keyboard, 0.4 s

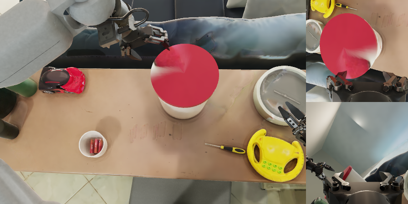R 287 681 200, -58 1 81, 54 75 38, 89. L -54 641 348, 36 93 5, -92 37 -10, 89. Camera 876, -9 95 31, 100 9 0

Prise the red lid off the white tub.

R> a82 f13 w20 k10 q6 j19
